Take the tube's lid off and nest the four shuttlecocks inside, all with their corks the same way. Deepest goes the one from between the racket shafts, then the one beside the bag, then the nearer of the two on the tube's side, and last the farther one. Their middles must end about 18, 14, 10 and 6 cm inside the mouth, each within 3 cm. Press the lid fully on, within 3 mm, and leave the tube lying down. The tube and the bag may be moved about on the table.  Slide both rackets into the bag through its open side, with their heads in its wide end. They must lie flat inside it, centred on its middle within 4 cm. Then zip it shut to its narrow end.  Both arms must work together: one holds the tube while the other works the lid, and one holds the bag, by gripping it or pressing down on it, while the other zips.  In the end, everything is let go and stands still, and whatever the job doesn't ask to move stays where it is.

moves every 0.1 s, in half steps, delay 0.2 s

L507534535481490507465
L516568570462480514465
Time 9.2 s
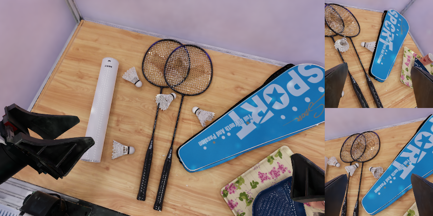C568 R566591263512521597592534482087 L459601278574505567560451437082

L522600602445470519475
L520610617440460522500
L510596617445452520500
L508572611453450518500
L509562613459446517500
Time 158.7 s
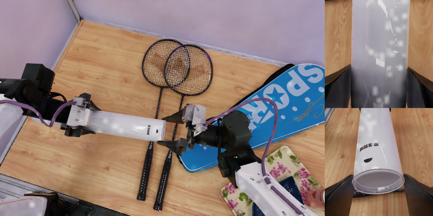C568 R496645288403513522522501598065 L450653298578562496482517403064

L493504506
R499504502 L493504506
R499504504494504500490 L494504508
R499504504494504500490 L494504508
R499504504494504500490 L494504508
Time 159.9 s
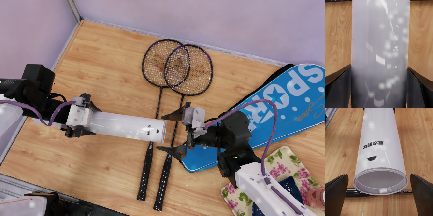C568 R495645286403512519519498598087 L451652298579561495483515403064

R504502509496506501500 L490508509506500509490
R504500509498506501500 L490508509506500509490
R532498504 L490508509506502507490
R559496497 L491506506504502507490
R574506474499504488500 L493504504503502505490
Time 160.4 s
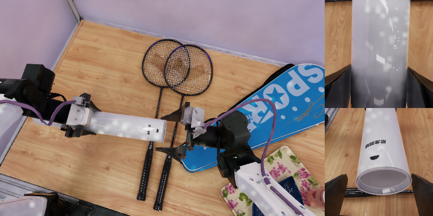C568 R495645286403513519519500598087 L450653298579562496483515403064

R580518450495504474500 L497502503
R558540404491500449500 L477504516500484500490
R539570374483498428500 L460506527498466499490
R533604357476500409500 L443508536495450495490
R531624349471502398500 L434506540493440496490
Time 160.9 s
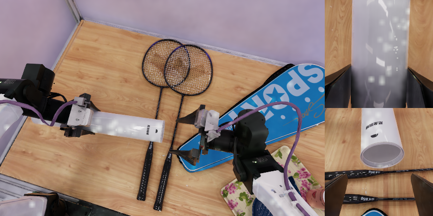C568 R507646280407528525525498597087 L448654299577564499486515402064

R540628353470504392500 L437498543495440495490
R550624361474508391500 L438496547497438495490
R551614396482510414500 L438498547494438493490
R548602430488510437500 L436500548494436493490
R541592467492512463500 L435498550496436493490
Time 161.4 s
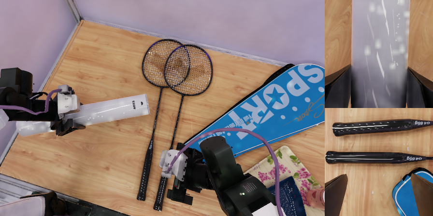C568 R506665254438577514521499598087 L434658305574563523523508403064

R524584488496510478500 L433498551497436495490
R503580497497506488500 L431496551497436495490
R488578501 L427494554499436496490
R475554509 L430496556499434496490
R464534512 L430498556499434498490
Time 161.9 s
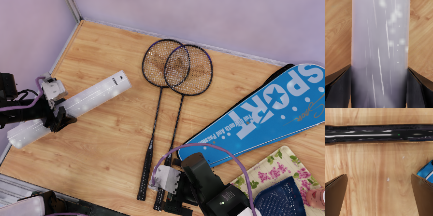C568 R510680249453588513525500597087 L422661311563564544557501418064

R456516514 L431502559499436498490
R452508515 L430506564502438499490
R449500519505502505500 L431520568502444501490
R446496522505502505500 L433536569501448502490
R447498520503502505500 L436546572501452504490
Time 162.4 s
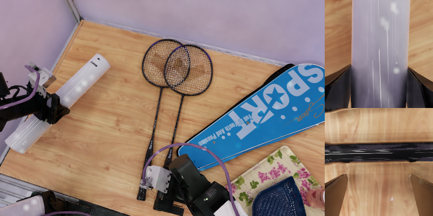C568 R504684250454588512525500597087 L412664318544567559581497442064

R447500520 L437548574503452505490
R463500516 L443542573506456507490
R476500510 L450540569508460506490
R487500507 L461528556510470506490
R489500507 L473520546512480505490
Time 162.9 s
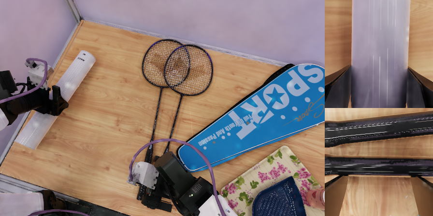C568 R497684253453587513526499597087 L403676326528572563593495464064

R489500507 L482516536514488505490
R491500506 L486522526512492505490
R491500506 L489516520509494504490
R493500504 L490508517507494504490
R495500503 L491500515507494502490
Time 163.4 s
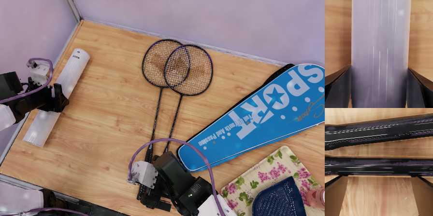C568 R496684253453587514526499596087 L401682330523571567595497470064

L493498512505494503490
L493498512505494503490
L493498512505494503490
L495498512505496503490
L496498509
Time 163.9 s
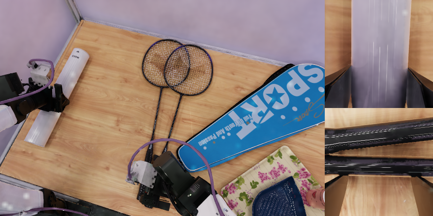C568 R495684254452587514526498596087 L400682331521570568596498472064

L500498506
L499498504
hold
hold
hold
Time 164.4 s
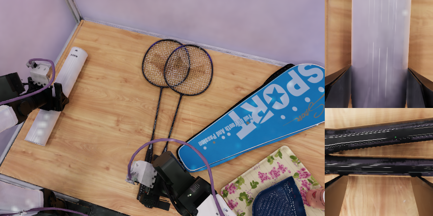C568 R495684254452587514526498596087 L399682332520570569596499473064

hold
R523470494499500498460 L502498499500502500523
R545438488499500498460 L502498499500502500523
R568406492495510495460 L502498499500502500520
R581378502490520494460
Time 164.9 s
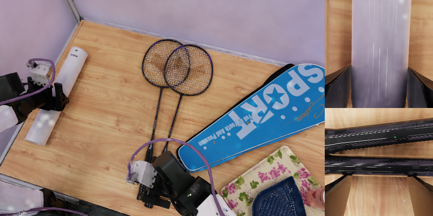C568 R497682253453587514527499596046 L399682332520569569596500473085

R590372514481534490460 L500452494
R598382512469546485472 L499404488
R613412506460554480495 L505364480
R625432505455562477500 L509334479
R643470508454566475500 L544368453
